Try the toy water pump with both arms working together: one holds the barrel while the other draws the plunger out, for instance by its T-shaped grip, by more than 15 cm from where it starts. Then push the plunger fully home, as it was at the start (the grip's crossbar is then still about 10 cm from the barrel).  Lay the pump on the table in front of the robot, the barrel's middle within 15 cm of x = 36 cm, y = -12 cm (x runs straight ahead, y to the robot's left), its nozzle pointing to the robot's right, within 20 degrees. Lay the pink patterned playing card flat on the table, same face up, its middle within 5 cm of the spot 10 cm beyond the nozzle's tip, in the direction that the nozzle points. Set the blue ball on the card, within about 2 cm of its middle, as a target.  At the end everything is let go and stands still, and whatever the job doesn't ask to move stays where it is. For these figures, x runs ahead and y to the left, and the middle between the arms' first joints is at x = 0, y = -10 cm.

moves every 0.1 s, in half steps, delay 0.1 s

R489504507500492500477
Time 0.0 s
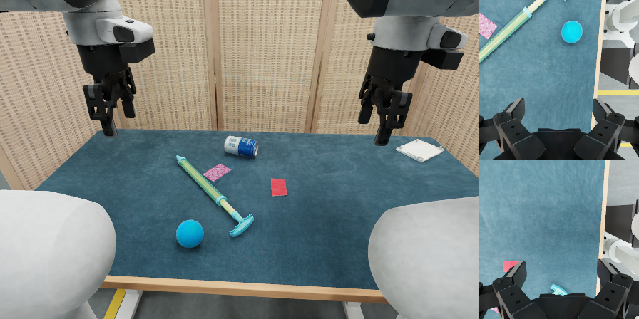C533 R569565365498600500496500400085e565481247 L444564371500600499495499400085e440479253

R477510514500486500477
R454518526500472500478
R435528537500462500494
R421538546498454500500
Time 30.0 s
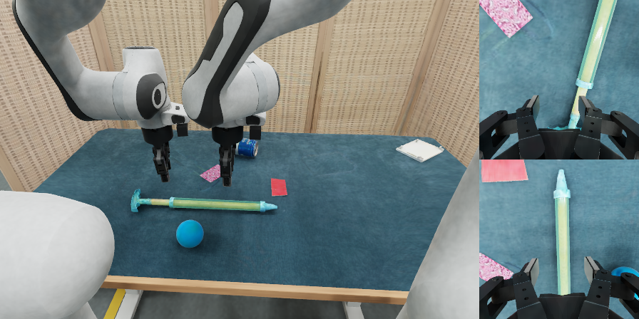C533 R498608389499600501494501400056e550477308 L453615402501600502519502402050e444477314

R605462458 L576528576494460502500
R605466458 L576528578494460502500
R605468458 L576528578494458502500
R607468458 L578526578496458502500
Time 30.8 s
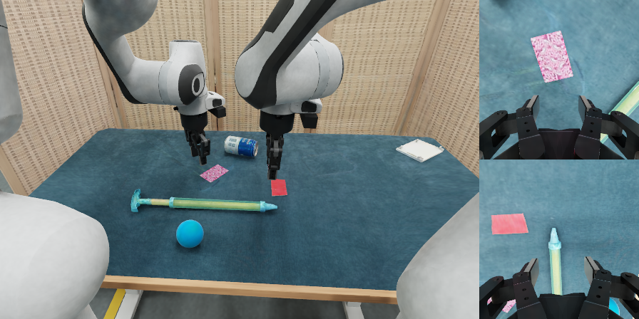C533 R525599382497600500494500400056e565472291 L474616422502600502555501417050e451484329

R566482471502498494500 L546532547496474502500
R564484471502496494500 L544530545496474502500
R556488474500498494500 L539528537496478502500
R548488476500498494500 L537534531496480502500
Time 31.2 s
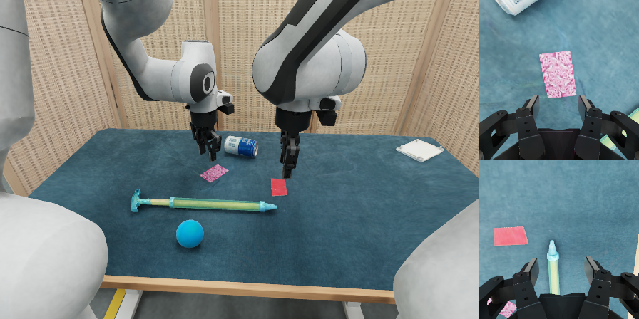C533 R533596380497600500494500400056e569472286 L479617428501600502564500424050e454487333

R540490479500498494500 L532538524496482502500
R536492479499498492500 L528540520496484502500
R535494481499498492500 L525540516496484502500
R533494481499498492500 L525538516496486502500
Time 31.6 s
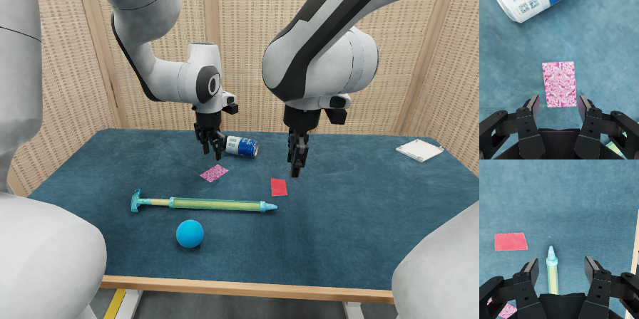C533 R536595379497600500494500400056e571472283 L482619431501600501570501428050e456490336

R531494482502498494500 L523534516496486500500
R527496482502498494500 L521534512496488500500
R525496482502498494500 L519534511498488500500
R521496484502498494500 L519532507498490500500
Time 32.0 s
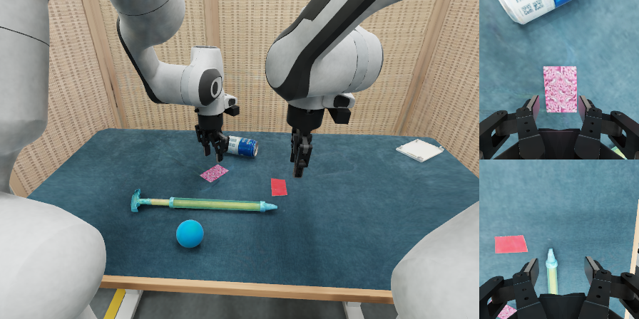C533 R538595379497600500494500400056e571472282 L483622432500600501573500431050e457491338

R521498486500498494500 L518528505498492500500
R519498486500498494500 L521524506498494500500
R519498486500498494500 L521522506498494500500
R517498487500498494500 L521520508498494500500
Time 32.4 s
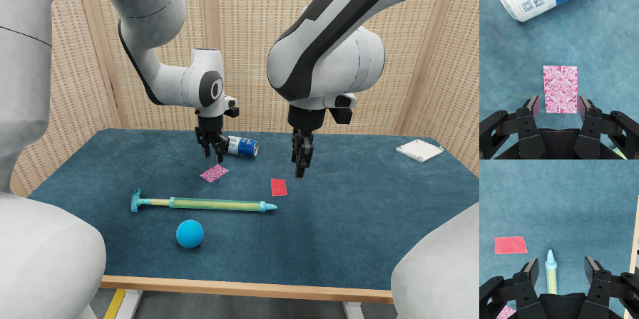C533 R539595378498600500494500400056e572472281 L482623432500600501573500432050e457492339

R511496491 L519520507498494500500
R506496494 L517520507
L512516503
L504508504
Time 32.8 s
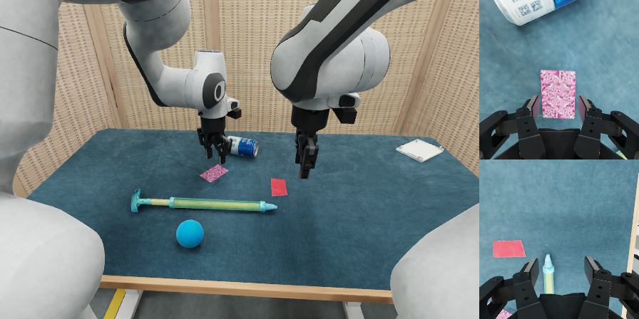C533 R541594377500600500496500400056e573472279 L485625433500600500575500434050e458494340

hold
R498504502 L496494500
R498504502 L496492498
R498504502 L498494494
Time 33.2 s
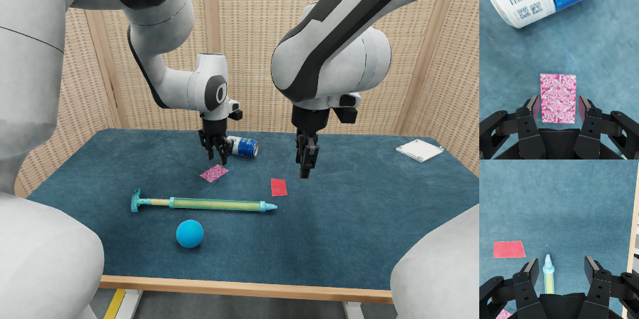C533 R541594377500600500495500400056e573472279 L485626434500600500575500434050e459495341

R498504502 L500494494
R498502502 L500496494
R498502502 L500496494
R498502502 L500494494
R498502502 L500494494
R498502502 L500496494
R498502502 L500498494
R498502502 L500500494
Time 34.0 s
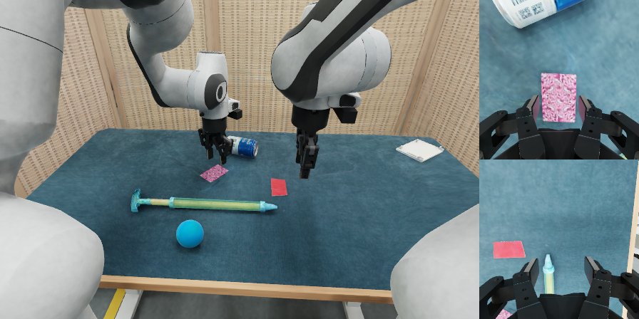C533 R541594377500600500495500400056e573472279 L485625434500600500575500434050e459495341

R498502502 L500502494
R498502502 L500502494
R498502502
R498502502
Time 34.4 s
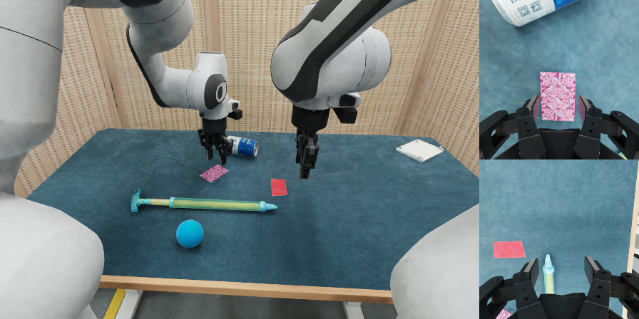C533 R541594377500600500495500400056e573472279 L485625433500600499575500434050e459494341

R498502502
R498502502
R498502504
R498500504
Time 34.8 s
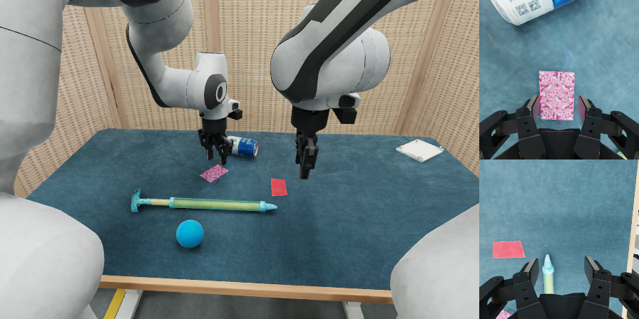C533 R541594376500600500495500400056e573472279 L485625433500600499575500434050e459494341

R498500504 L494512498502500500516
R498498504 L490524495502498500516
R498498504 L489536493502498500516
R498498504 L490542495500498500505
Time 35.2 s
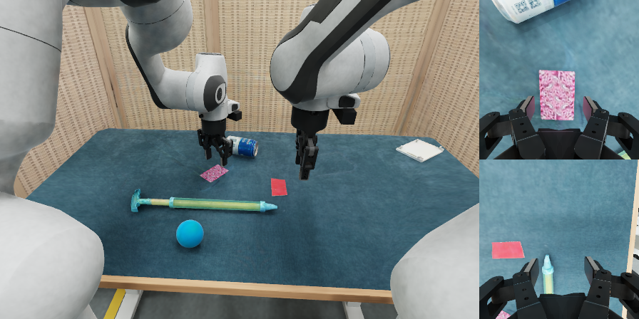C533 R541594376500600500495500400056e573472279 L484626432500600500575500434063e459494341

R498498504 L492544499
L496538504
L499536508
L501534510
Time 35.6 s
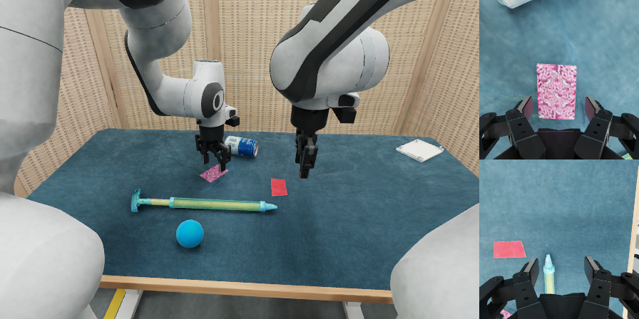C533 R541594377500600500495500400056e573472279 L483630430500600499576500435066e459495341

L503532512
L503530512
L503530512
L503528512
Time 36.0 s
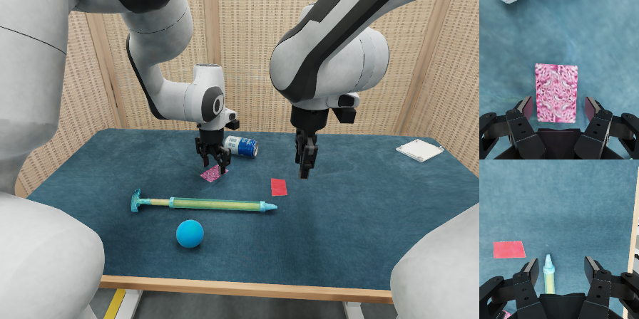C533 R541594377500600500495500400056e572472280 L483633430500600499576500435066e459496343

L503528514
L503524514
L503522514
L503518514
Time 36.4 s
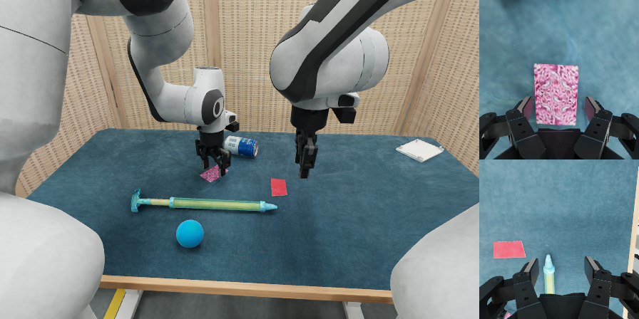C533 R541594377500600500495500400056e572472280 L483634429500600499576500435066e460497343

L503516514
L503516514
L503516514
L503514514
L503512514
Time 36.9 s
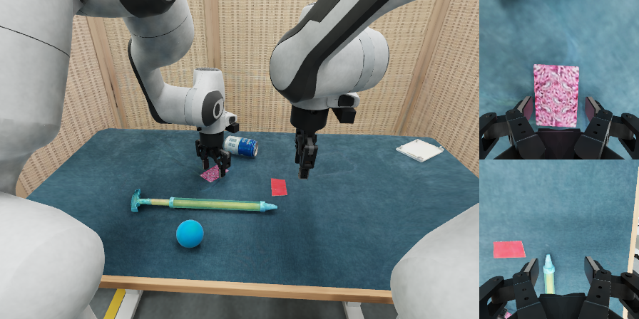C533 R541594377500600500495500400056e572472280 L483635430500600500576500435066e460497344

L503506512
L503502510
L502498504
hold
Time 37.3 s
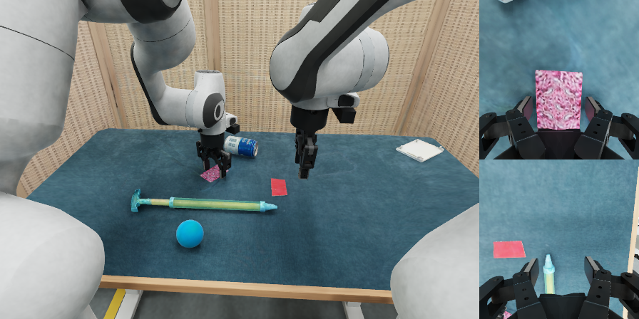C533 R541594377500600500495500400056e572472280 L483637431500600500576500435066e460499345

L500496498
L498498496
L498498496
L498498496
L498498496
L500498496
L500498496
L500498496
L500498496
L500498496
L500498496
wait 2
L500496498500498500494
L500496498500498500494
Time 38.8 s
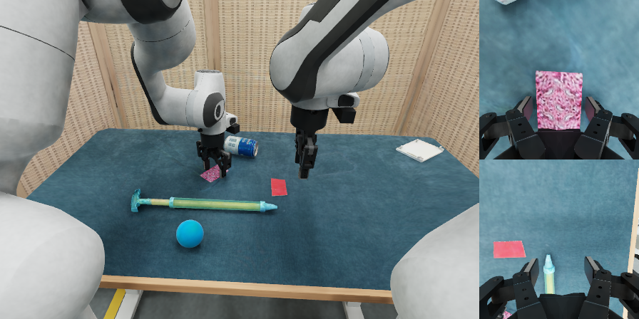C533 R541594377500600500495500400056e572472280 L483637432500600500576500435066e460499345

L500496498500498500494
hold
hold
hold
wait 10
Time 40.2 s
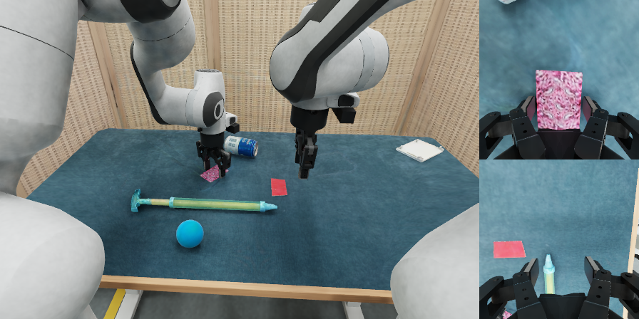C533 R541594377500600500495500400056e572472280 L483636431500600499576500435060e460499345

hold
hold
L500502500502500500460
L500502500502500500460
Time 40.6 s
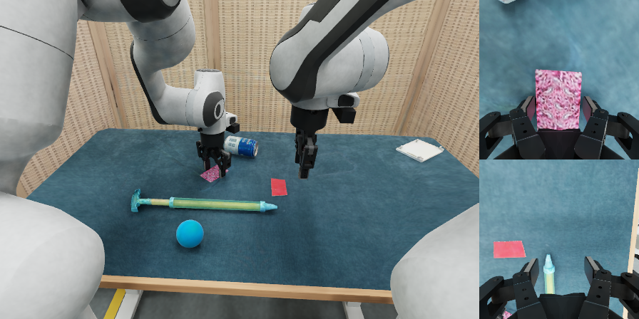C533 R541594377500600500495500400056e572472280 L483636431500600499577500436060e460498345

L498502502502500500460
L500506498500502500460
L500508500500502500460
L500504504502500500460
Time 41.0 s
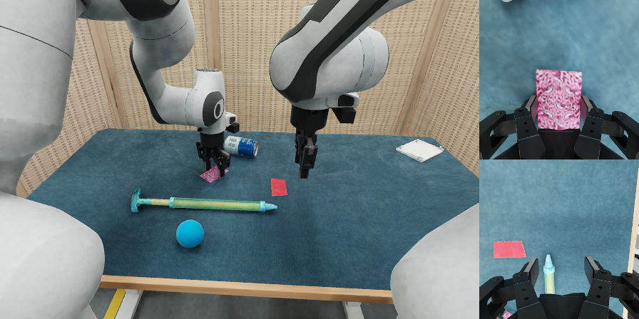C533 R541594377500600500495500400056e572472280 L483636431500600499577500436052e460498345

L500504506
L500504506
L500504506
L500504504
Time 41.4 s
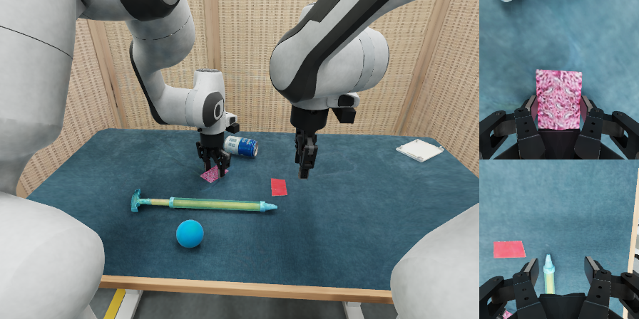C533 R541594377500600500495500400056e572472280 L483636431500600500577500436052e460498345

R514496497 L500488504
R526494494 L500474502
R551486488 L506448500
R575478480 L512422495
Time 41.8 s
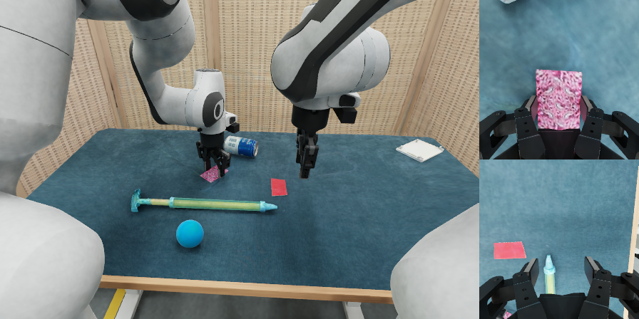C533 R541594377500600500494500400056e573472279 L483635431500600501577500436052e460498344

R594470473 L532416477
R605466464 L551420458
R609464459 L566442443
R607464456504494498500 L571460432
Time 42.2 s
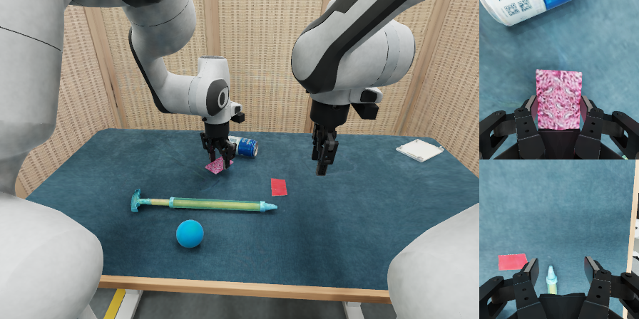C533 R552591377499600499492499400056e575473275 L489626430501600502577500436052e460494340

R605466456504494498500 L571476430
R603468456502494496500 L569484432
R603470456502494496500 L565488437
R601472456502494496500 L566486441
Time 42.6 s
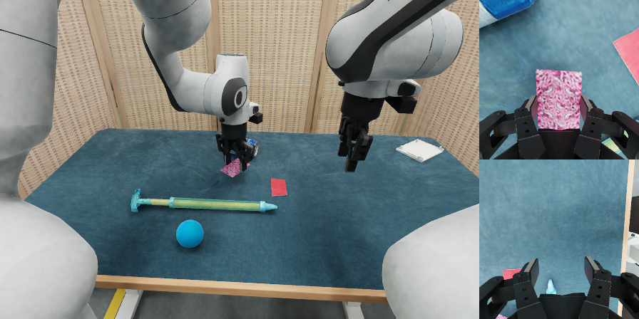C533 R566587374498600500492500400056e579475266 L502624421502600501577499436052e464491335

R601472456500494496500 L564486443
R601474456500494496500 L564484443
R601472456500494496500 L564484445
R601470458502494496500 L564484445
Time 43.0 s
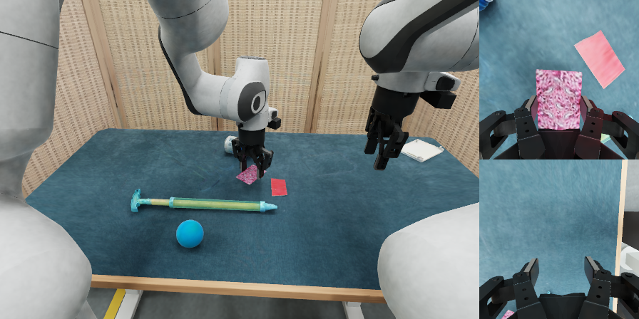C533 R580583370498600500493500400056e580477259 L515624413502600500577498436052e468490332

R601468460500496496500 L566486447
R601466462500496494500 L566486449
R601464464500496494500 L566486449
R601464464500494494500 L564486451
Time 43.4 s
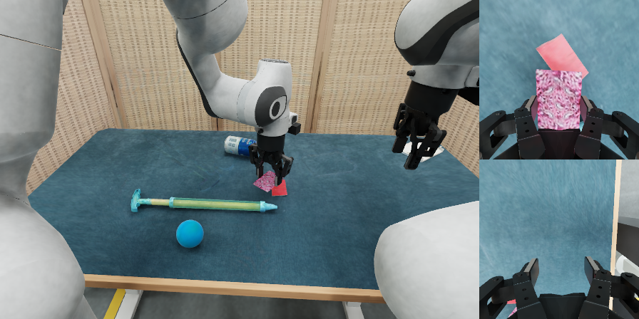C533 R593580367498600501492501400056e580479254 L527624404502600499577498436052e471490329

R598466466500494494500 L567486453
R592468465498494496500 L567486455
R570474470498496496500 L569488456
R550480474498496494500 L573490460
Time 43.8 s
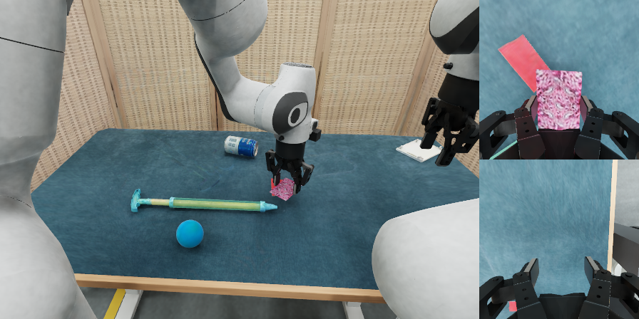C533 R606576364497600502493501400056e579479252 L539624395502600499577498436052e475490326

R530486478498494494500 L573498464
R520490478496494494500 L572506468
R516492479496494494500 L551510484
R517492481498494494500 L538528495
